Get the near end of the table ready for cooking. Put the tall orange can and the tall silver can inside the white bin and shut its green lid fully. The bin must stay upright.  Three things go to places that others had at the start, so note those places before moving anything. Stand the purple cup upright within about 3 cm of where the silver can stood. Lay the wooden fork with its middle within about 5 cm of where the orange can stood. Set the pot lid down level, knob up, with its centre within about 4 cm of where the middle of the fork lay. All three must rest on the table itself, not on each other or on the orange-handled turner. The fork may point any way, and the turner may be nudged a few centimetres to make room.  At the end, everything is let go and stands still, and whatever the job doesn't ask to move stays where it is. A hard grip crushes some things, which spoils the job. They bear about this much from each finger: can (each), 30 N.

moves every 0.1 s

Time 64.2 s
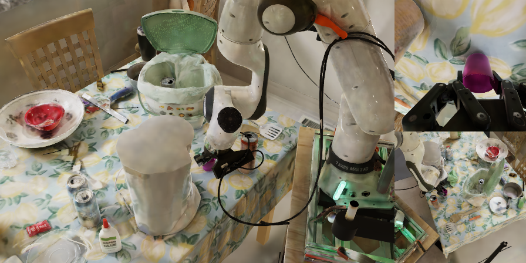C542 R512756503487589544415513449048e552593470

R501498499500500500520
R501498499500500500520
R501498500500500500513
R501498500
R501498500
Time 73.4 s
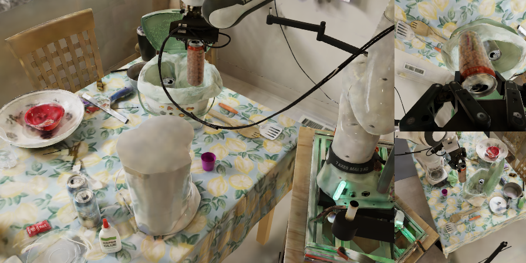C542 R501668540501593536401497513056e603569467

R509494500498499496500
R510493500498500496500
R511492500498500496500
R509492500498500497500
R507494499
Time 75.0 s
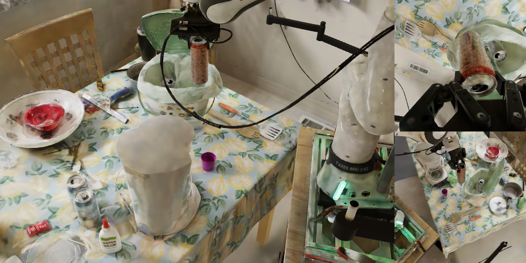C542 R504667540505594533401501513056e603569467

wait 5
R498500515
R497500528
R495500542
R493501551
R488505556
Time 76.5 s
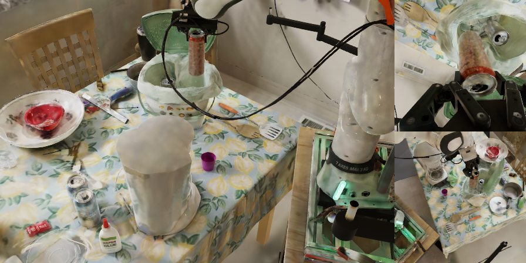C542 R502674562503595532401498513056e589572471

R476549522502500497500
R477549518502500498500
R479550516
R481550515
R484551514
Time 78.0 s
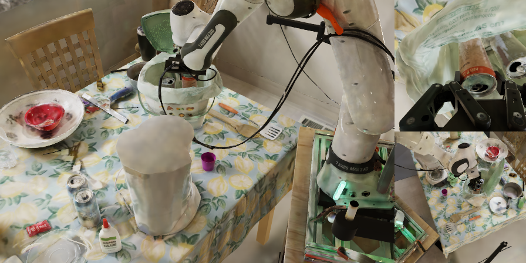C542 R495716568504594534401500512056e561588478

R492522506
R492519506
R493518506
R493518506
R493519506
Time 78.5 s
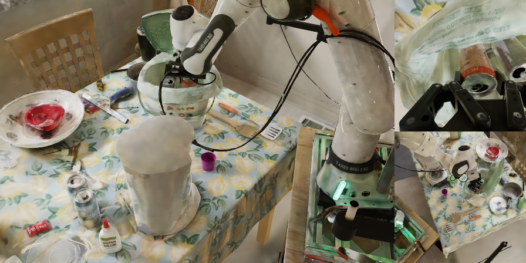C542 R495719568504594534401500512056e559590479

R493519505
R493517505
R493514505
R493511505
R493510505
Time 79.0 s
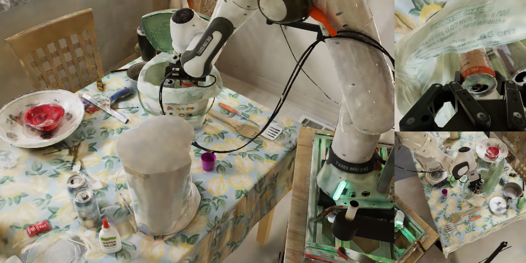C542 R495722568505594534401500512056e558591480

R493509504
R494509504
R496507503
R497504502
hold
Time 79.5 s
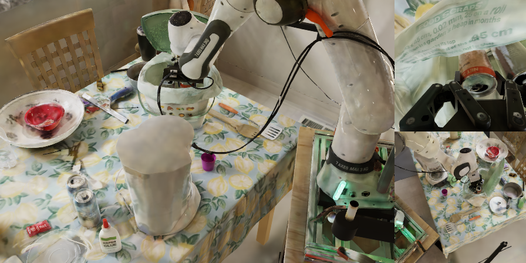C542 R494724569505594534401500513056e556593481

hold
R501498499
R502498499
R502498499
R502498498
R502498498
R502498498
R502498498
R502498498
R502498498500500500512
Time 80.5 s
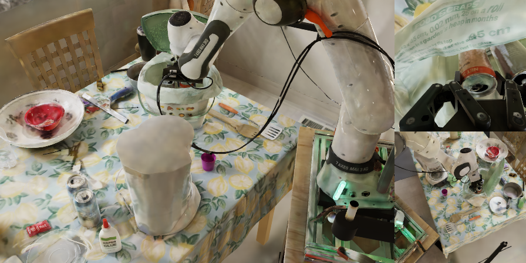C542 R493724570504594534401500513057e556594481

R502498498500500500512
R502499498500500500510
R502499498
R502500498
R502500498
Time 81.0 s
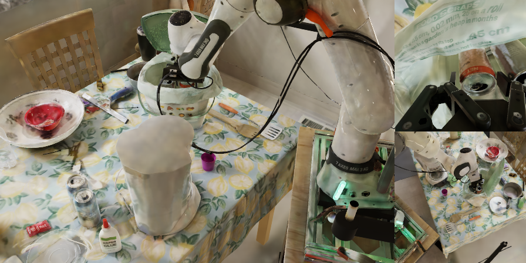C542 R493724569504594534401500513068e556593481

hold
hold
hold
hold
R499484500
R499468500
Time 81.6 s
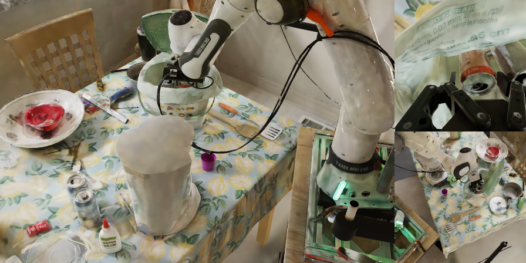C542 R493723569504594534401499513068e558592481

R499447498499494498500
R501432494497489496500
R501423489495482495500
R500421485494477494500
R499422484494474494500
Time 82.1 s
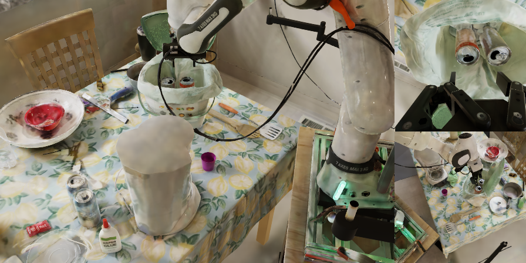C542 R490698567500595532400501496068e569582478

R500425485494473494500
R499426487494472493500
R497427488494472493500
R495430491493472494520
R493433493493473494520
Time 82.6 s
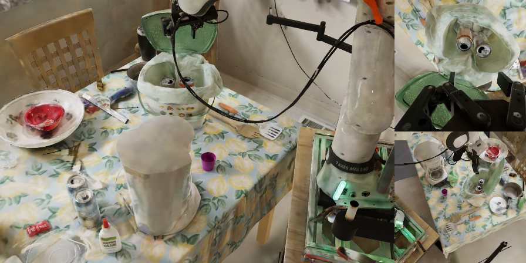C542 R490670561496596526407506463076e583575474

R492441502493473494517
R491448510493472494507
R491461517493472494500
R491473521493472494500
R490484523493472494500
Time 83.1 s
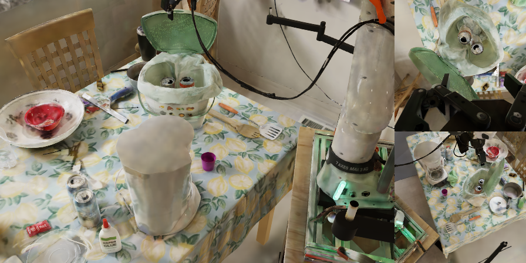C542 R490651563493598519425507435088e585574474

R487492524493472493500
R486496526493472493500
R485498528493472494500
R485499530493471494500
R486500532493471494500
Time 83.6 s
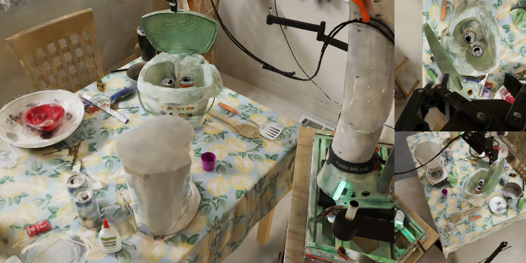C542 R490648571496599510451507413088e579578480

R486502532493473495500
R485503529493477496500
R486505526494480497500
R486505521495484497500
R487505517496487498500
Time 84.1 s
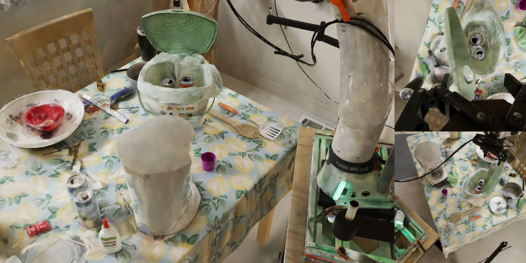C542 R489648579499600505472504404088e572585488

R488504515496488499500
R489504514496489499500
R490504514496489499500
R490505514495489499500
R490506511496491499500
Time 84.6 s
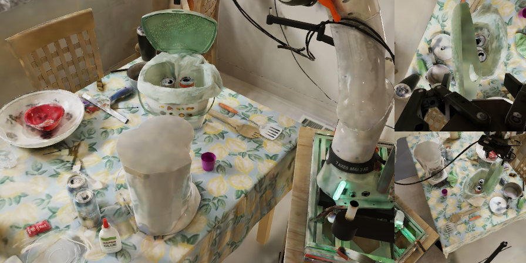C542 R488647582501600503482503402088e568589492

R490506509496493500500
R491506506497495500500
R491505504497496501500
R492504503497496501500
R493504502497496501500
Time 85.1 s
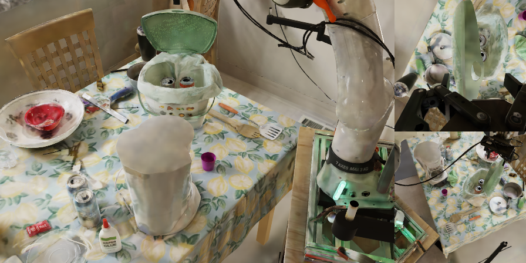C542 R488649583501600501486501401088e567592494

R494503504498497501500
R494500505
R495496504
R496494501
R498494500
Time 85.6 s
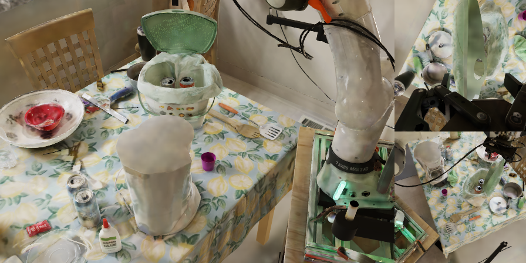C542 R486650585500600500488500401088e565594497

R500496499
hold
R502501499
R502501499
R502501499
R502501499
R502501499
R502501499
R501501498
R501501498
hold
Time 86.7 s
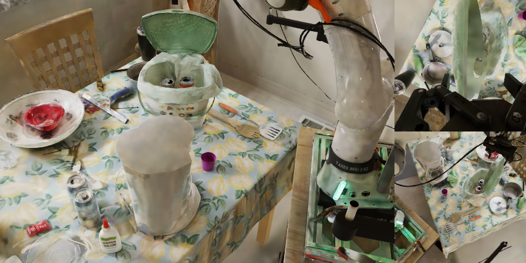C542 R486649585500600500488500401088e565594497

hold
hold
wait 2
R501512499
R501525500
R500537500
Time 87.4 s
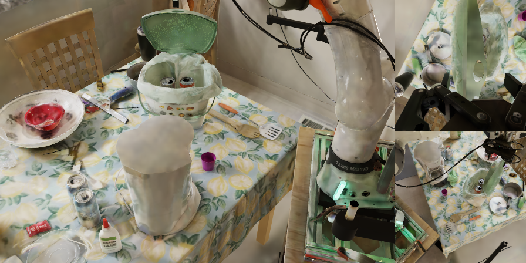C542 R487653584501600499488499401088e566594496

R499544500
R498539494503500500500
R498531488505500500500
R498521482506500500500
R499514477507501500500
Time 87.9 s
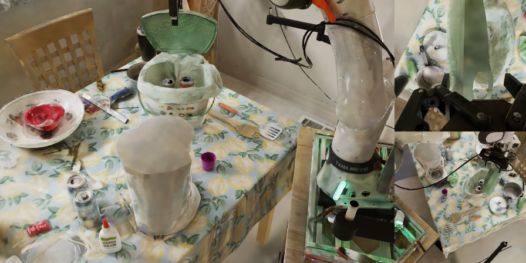C542 R485667581501600501488501401088e566591493

R500511474510501499500
R501511472512501499500
R500514467516501499500
R500517463520501499500
R500521462522501498500
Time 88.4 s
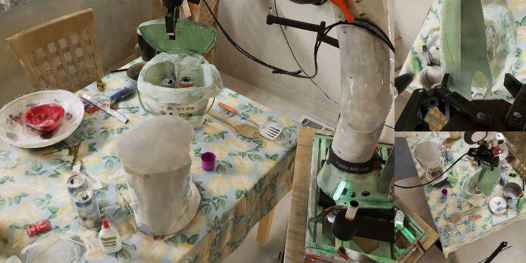C542 R483673570504598518488518402088e570584483

R501524461523500499500
R501527466524500499500
R502529471524500500500
R501532476524500500500
R500533479524500500500
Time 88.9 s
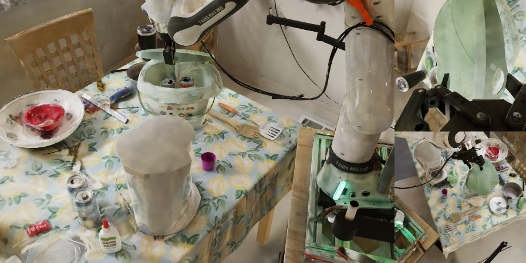C542 R483686556509588546490547412088e572579474

R498534484524500500500
R496535488524500500500
R493535494522500501500
R490536498521500501500
R488517497515500501500
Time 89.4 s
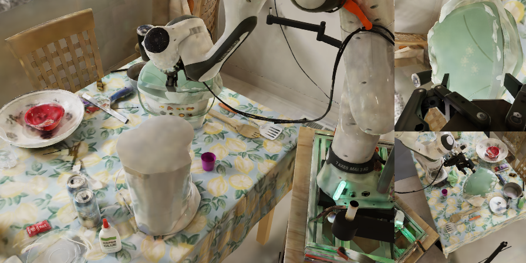C542 R485699548510573568492568427088e568581469

R487498493510500501500
R488474492506500501500
R490457492505501501500
R492452496504501501500
R494454497503501501500
